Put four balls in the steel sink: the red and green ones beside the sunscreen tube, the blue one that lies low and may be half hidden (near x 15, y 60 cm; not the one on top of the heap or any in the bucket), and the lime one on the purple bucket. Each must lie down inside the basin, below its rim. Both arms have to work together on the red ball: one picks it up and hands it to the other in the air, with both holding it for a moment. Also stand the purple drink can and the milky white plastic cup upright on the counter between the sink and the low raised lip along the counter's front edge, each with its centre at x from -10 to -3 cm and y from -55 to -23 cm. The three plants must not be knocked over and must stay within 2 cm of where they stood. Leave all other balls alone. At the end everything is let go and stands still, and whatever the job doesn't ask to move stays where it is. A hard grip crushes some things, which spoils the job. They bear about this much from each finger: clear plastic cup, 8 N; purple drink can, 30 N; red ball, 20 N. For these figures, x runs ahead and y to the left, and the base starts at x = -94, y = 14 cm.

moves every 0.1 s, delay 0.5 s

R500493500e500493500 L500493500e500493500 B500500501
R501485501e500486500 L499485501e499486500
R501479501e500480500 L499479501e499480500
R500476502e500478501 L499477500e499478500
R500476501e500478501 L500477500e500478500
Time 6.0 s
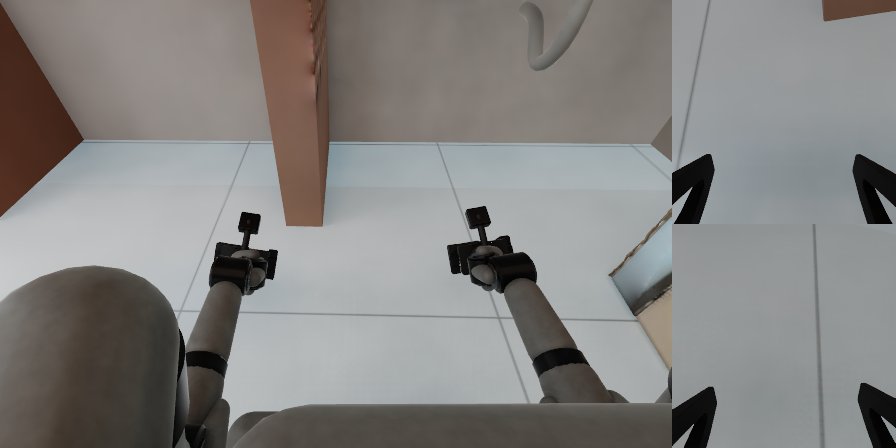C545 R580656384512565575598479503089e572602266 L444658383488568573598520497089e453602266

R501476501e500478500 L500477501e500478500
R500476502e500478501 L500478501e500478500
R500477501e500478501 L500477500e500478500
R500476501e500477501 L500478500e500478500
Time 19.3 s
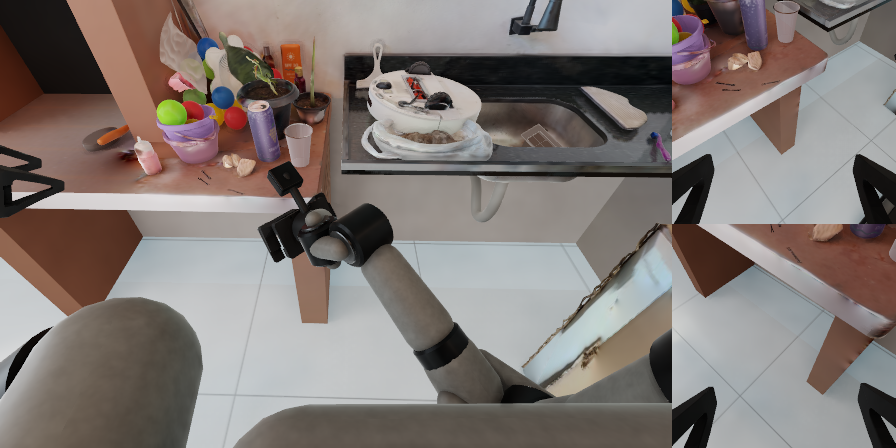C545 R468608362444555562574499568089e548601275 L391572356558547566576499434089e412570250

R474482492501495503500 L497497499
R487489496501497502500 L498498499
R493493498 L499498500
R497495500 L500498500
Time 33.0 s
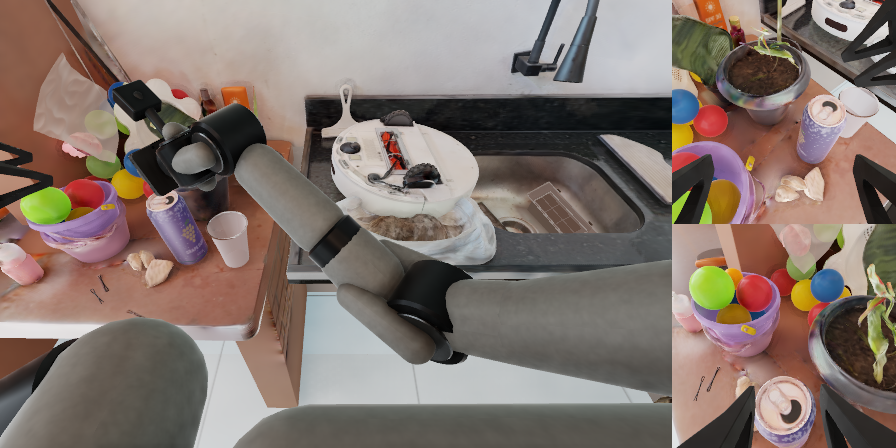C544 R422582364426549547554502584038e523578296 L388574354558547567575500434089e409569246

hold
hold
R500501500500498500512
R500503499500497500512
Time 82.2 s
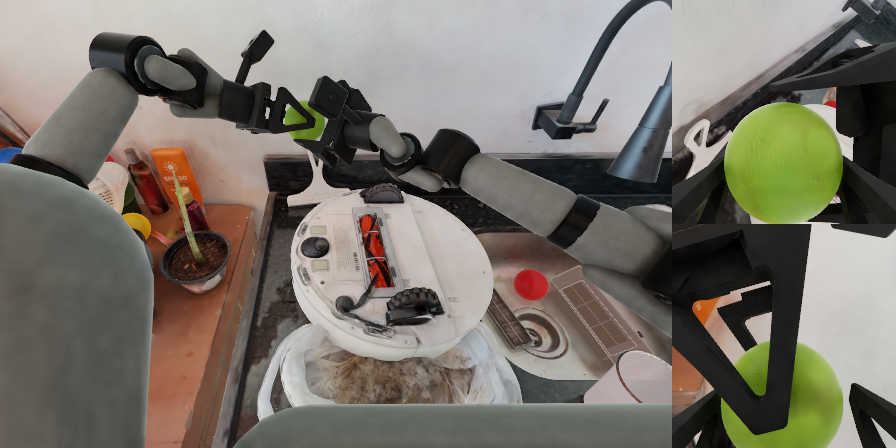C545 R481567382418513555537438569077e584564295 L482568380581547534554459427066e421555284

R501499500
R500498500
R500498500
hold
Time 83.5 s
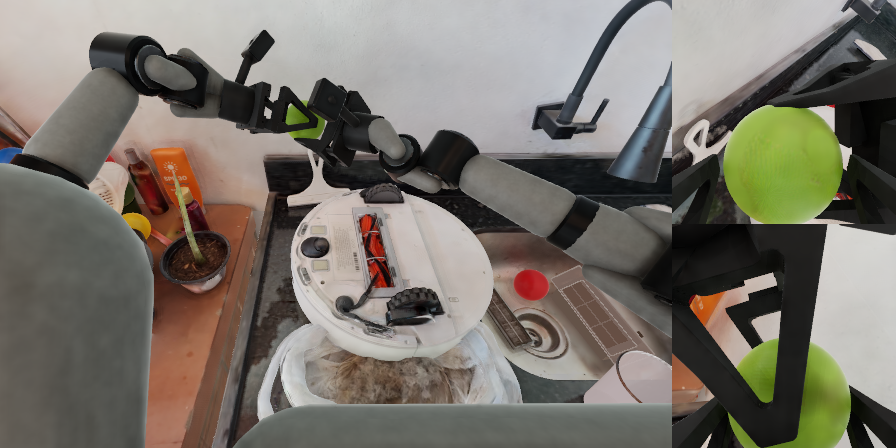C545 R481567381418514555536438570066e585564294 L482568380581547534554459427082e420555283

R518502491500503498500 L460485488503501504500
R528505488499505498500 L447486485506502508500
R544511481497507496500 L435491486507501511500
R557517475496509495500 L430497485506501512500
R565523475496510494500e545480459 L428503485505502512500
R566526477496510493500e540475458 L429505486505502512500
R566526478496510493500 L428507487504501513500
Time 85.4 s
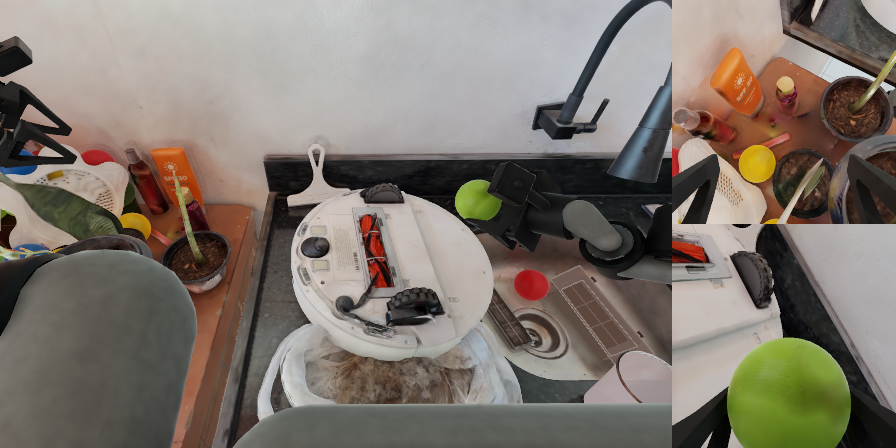C545 R556589352449546573543440567066e617523255 L390567360552575541553509416082e403534256

R541556486481507490500 L477550469501509514500
R532558489481506491500 L488540478501508510500
R529560490482507491500 L495527485500506507500
R524559492483508491500 L498512493500503504500
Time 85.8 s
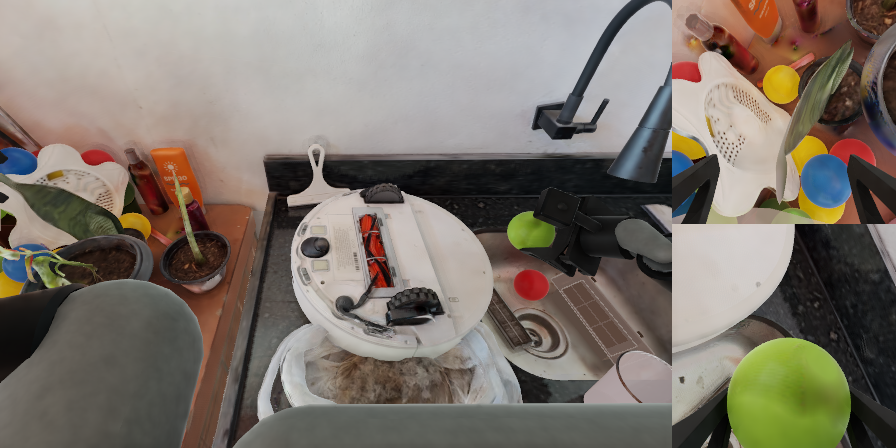C545 R580604347464566566542448575066e616516252 L366576349534583544543527414082e403539255

R519557492483507492500 L499502498
R511546497486506494500
R507538499489507495500e492534517
R502528502492506496500e491525516
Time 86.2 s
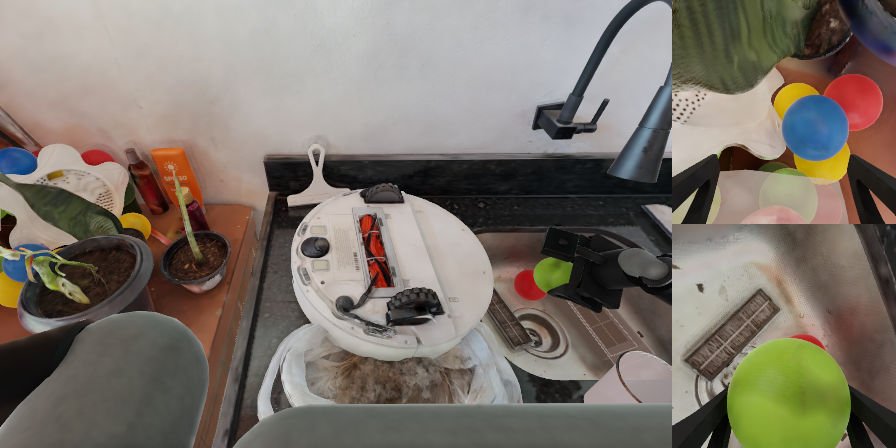C545 R599630340485588545544465583066e618528255 L357593338523588542526536410082e403548251

R499519504494504497500
R498506507498502499500
R500501504
R503499502
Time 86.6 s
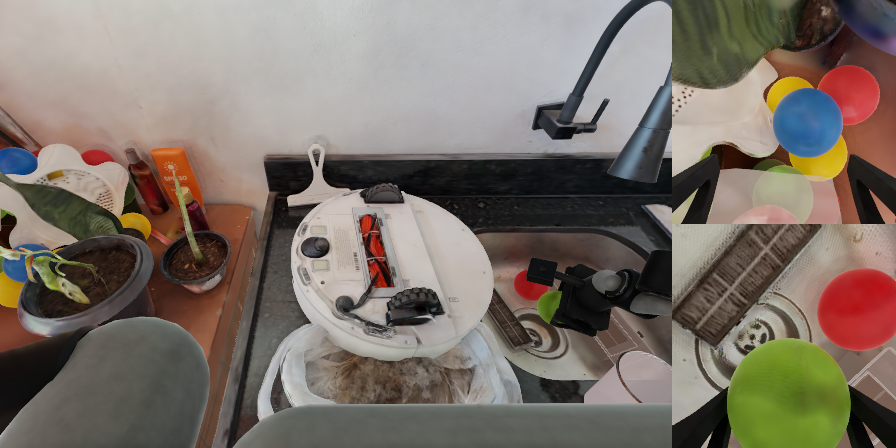C545 R606648337498596528549477584066e618543260 L357594338523588543525537411082e403549250

R505498502
R503498502
R503498502
R502498501
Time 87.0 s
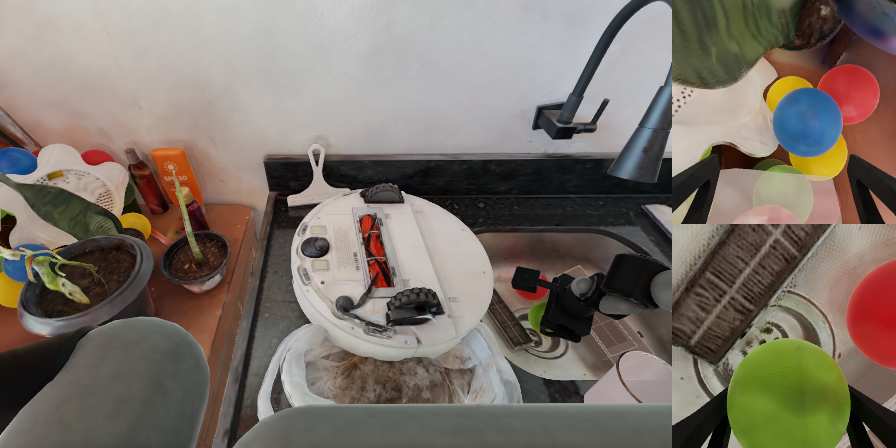C545 R605656337502598520552482583066e615550264 L357594338522588542525537410082e403549250

hold
hold
hold
R501499500500500499518 L501507498500503503500
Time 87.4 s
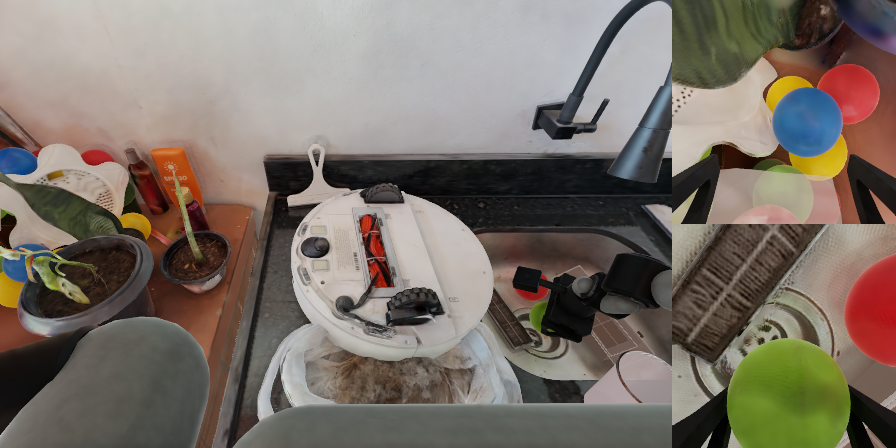C545 R605656337502598520553482583066e615550264 L357594338522588542525537410082e403549250

R500499500500500500517 L501515495500506506500
R499499501500499500511 L503522495500508508500
L504524496500509510500
L504521499500508510500
L503517501501507509500
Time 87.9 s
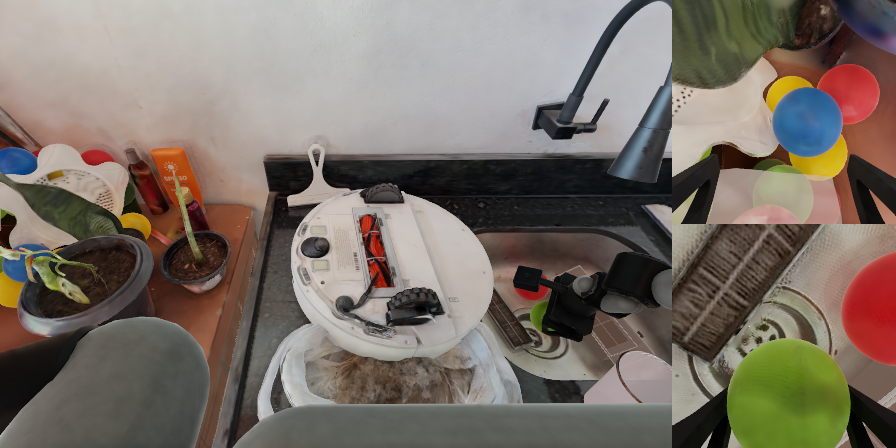C545 R606656337503598520553481583072e615550264 L357594338521588543522538410082e403550250

L503516506501505506500
L504518509500503503500
L502515508
L499501512502501502500
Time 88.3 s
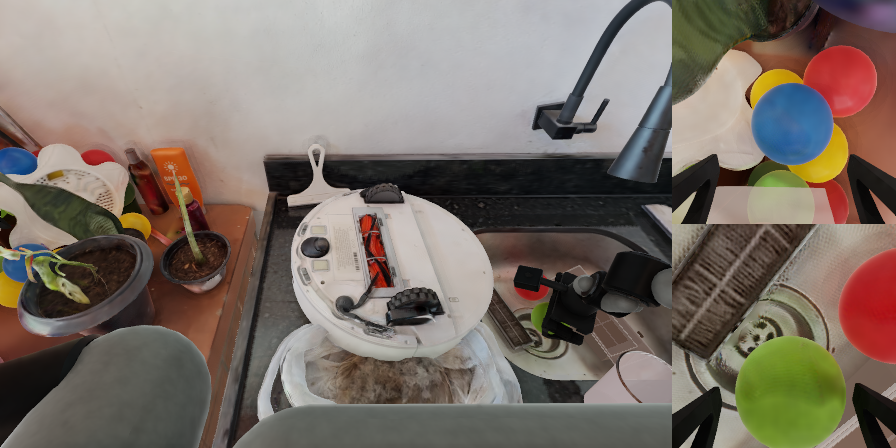C545 R606655338503598520552481583083e615550264 L358602336515590540508540409082e403551249

L498489514504500502495
L501494507502500500495
L500501500500499499494
L500501499500499499494
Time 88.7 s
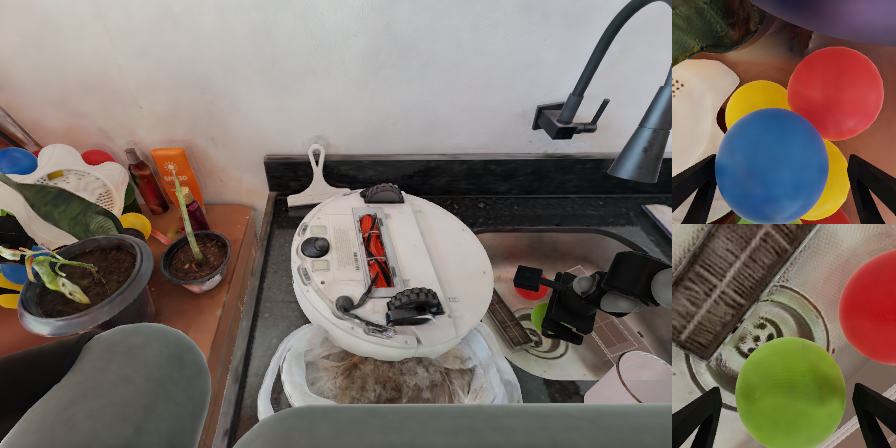C545 R606655338503598520552481583083e615550264 L360616336511592537499537407082e403549251

L500500499499500500494
L500499499499500500494
L499500499499500500494
L499500499500500500494
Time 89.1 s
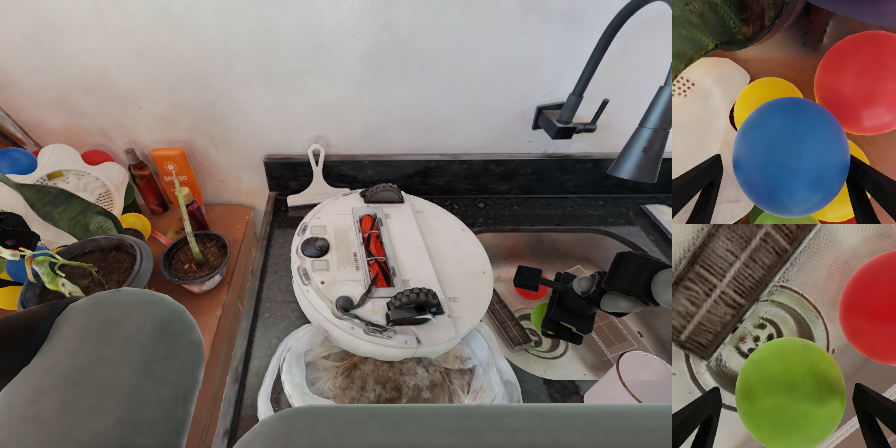C545 R606655338503598520552481583083e615550264 L359613340510591541498541409076e403548253

hold
hold
hold
R500486498 L501497500500499499507
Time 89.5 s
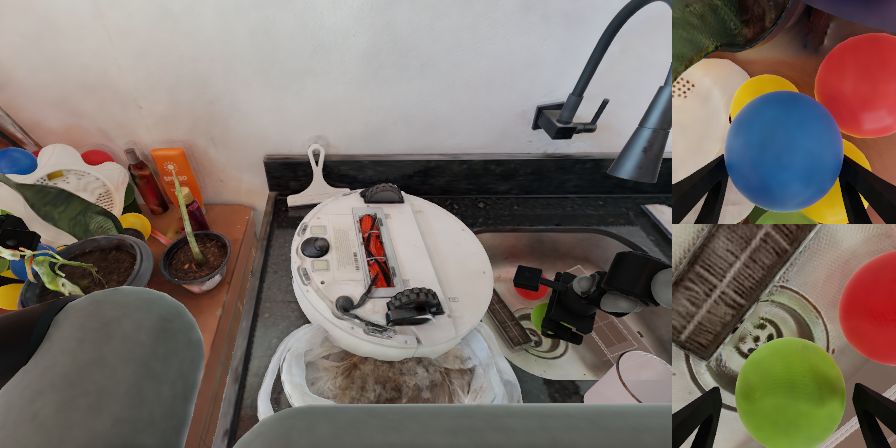C545 R606655338503598520552481583083e615550264 L359613340510591540499541409067e403548253

R500473497 L501496500499498498500
R493454497506496505500 L501493499497496496500
R491443495511493508500 L502490498496494494500
R482438495515492510500 L505482495493494491500
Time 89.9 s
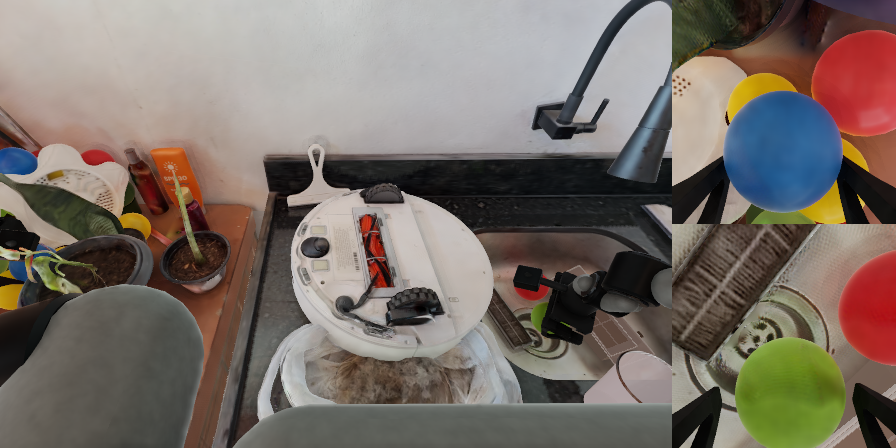C545 R606655338503598520552481583083e615548263 L359613340510591540499541409066e403548253

R475438497515492510500 L508479490491494489500
R466439500515492511508 L509467486491493485500
R463440502516493512508 L507457481490493484500e504455509
R459444504516494512500 L511442485494494482500
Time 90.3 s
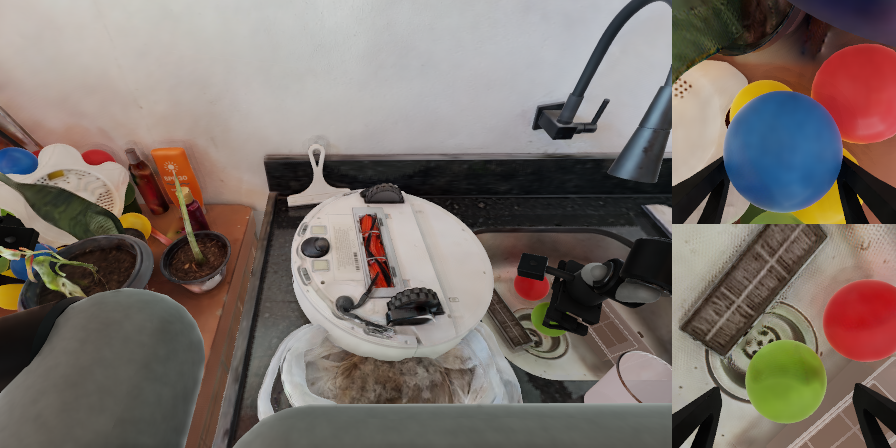C545 R601643338495596526549479585083e617540261 L360612340514591540505539408066e403547253

R455448506516494512500 L518429494500495481500
R448454510516493513500 L530431501502496481500
R445460513515492514500 L541439506502496481500
R440466516514492514500 L551452518502497480500
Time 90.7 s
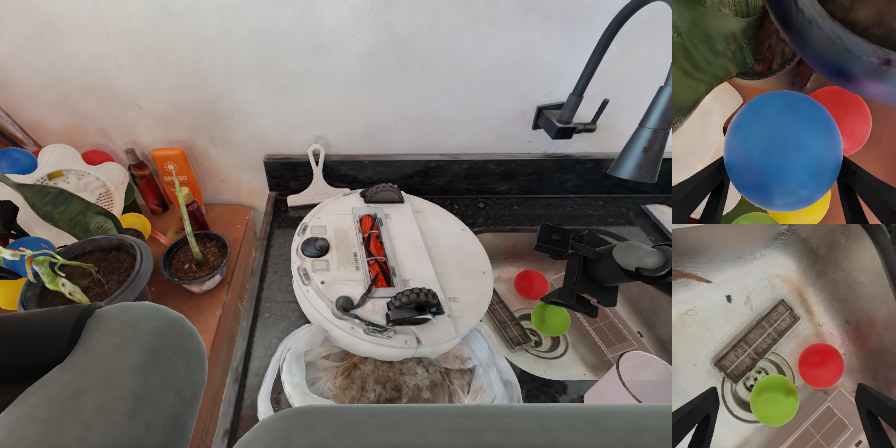C545 R586615339471584547541467585089e617519252 L366603333533590528524521405066e404532255

R435468519514492513500 L553460525502497481500
R432468522514492511500 L557473533501498481500
R434471522513493510500 L555482537500498482500
R435473523511493509500 L556487542501497484500
